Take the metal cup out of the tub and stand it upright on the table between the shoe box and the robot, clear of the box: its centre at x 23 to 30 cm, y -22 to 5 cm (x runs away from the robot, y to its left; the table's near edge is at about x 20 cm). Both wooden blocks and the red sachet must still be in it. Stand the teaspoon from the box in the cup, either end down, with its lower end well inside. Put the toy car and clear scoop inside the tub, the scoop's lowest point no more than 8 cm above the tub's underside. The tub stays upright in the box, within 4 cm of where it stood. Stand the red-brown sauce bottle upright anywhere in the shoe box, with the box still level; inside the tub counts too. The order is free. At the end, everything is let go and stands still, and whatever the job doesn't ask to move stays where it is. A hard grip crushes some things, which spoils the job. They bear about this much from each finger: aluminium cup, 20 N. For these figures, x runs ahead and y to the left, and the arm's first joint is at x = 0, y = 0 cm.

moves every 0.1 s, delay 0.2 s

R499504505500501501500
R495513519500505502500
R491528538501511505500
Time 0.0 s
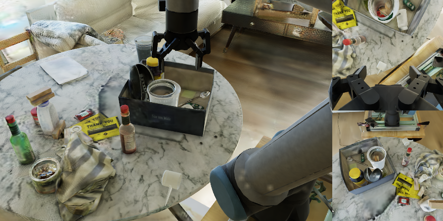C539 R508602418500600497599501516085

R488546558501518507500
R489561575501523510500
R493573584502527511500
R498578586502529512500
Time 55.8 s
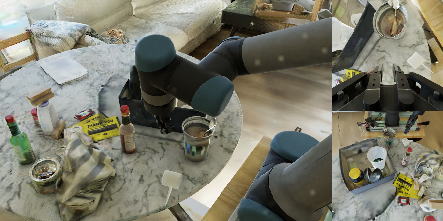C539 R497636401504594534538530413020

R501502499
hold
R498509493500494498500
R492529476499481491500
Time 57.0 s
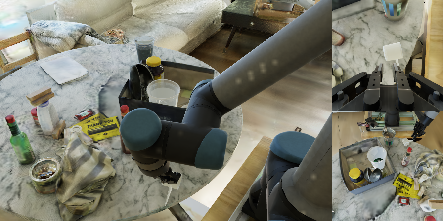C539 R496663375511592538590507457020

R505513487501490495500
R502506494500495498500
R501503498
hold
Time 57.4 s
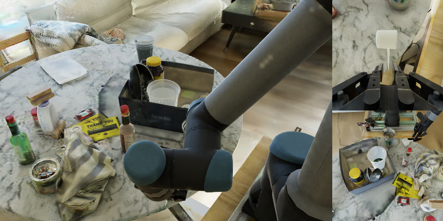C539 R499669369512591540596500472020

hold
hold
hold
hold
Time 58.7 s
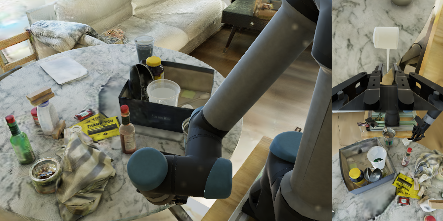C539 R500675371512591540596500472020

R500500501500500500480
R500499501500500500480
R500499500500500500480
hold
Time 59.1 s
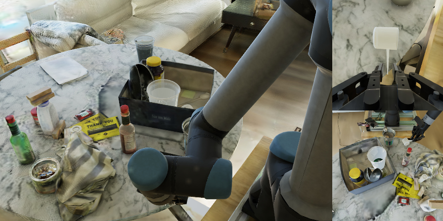C539 R500675372512591540596500472014

R500499500500500500491
hold
hold
hold
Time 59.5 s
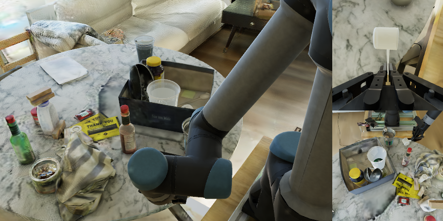C539 R500675372512591540596500471003

R498499501500502501497
R493496506498508504497
R485491514495516508497
R476484525492527514497
R467476539488537520497
R460466553486547525497
R457454569484555530497
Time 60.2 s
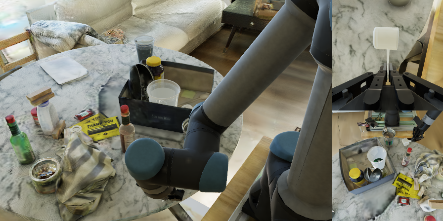C539 R496673376511593534590505457003

R457442584484561534497
R462429598484564537497
R473442580488550530497
R481433588489551531497
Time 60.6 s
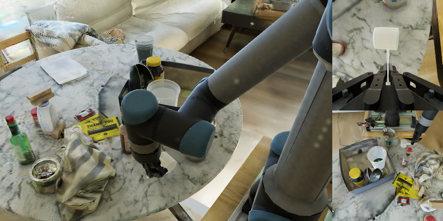C539 R485660395496598517552516416003

R490425594490551532497
R499413604491555535497
R503428583493543528497
R512423585494543529497
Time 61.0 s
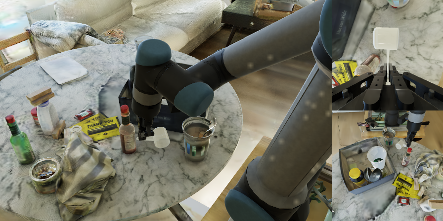C539 R481645414480597514514517402003

R520421581495541529497
R526418580496540529497
R530420574497537527497
R529429562498531523497
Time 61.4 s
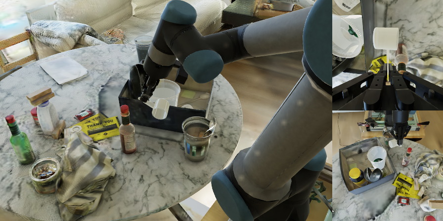C539 R484627434463591519475510404003

R524445546499523518497
R516463529500515512497
R509478517500509507497
R505488509500505504497
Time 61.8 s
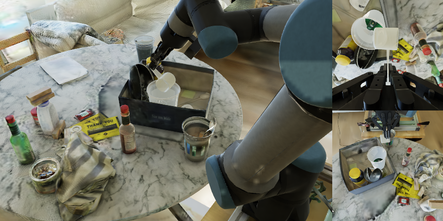C539 R491610449452583529450501413003

R502494505
R500497503
R500498502
R499498501
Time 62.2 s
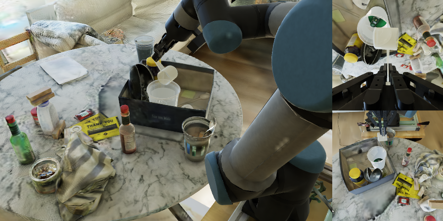C539 R492609450451582530447500415003

hold
R498508510
R497528530
R496549547
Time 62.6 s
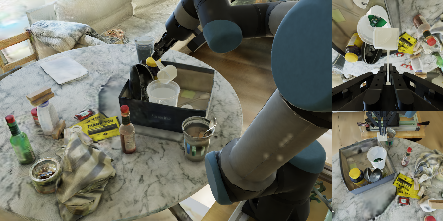C539 R492608450451582530447500415003

R497555550
R498547539
R499533525
R500521512
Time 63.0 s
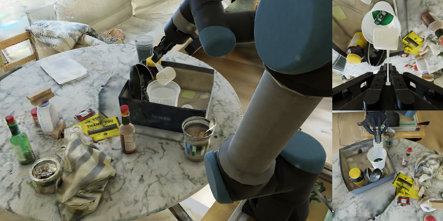C539 R491618461451582531447500415003

R500512505
R500508501
R500506499
R500504498
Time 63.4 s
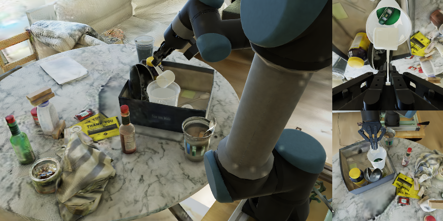C539 R490622465451581531447500415003

R500503498
R500501498
R500500499
hold
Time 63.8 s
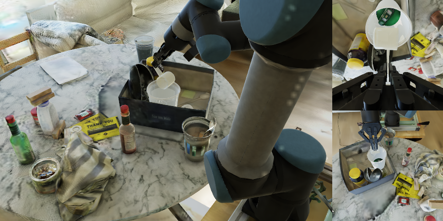C539 R491623464451582530447500415003

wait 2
R500505501
R499522504
R499543505
R499565505
R500577501
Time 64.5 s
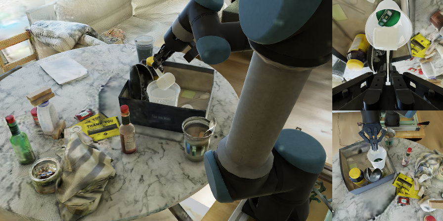C539 R490628465451582530447500415003

R500577497
R501564495
R501545495
R501527496
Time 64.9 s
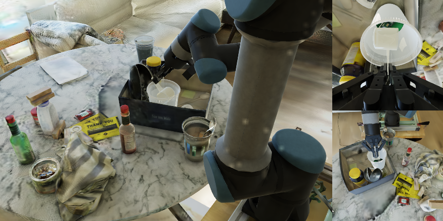C539 R490645465451582530447500415003

R500515498
R500507499
R500504500
R500502500
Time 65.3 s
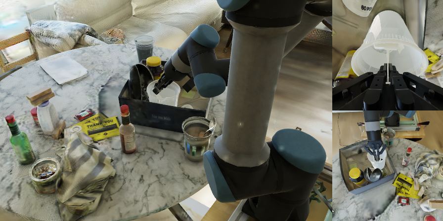C539 R491650464451582530447500415003

hold
hold
R500500500500500500514
R500499500500500500509
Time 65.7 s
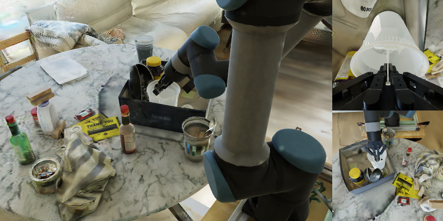C539 R491650464451582530447500415003

R500499500500500500509
R500499500500500500509
R500493500
R500487500
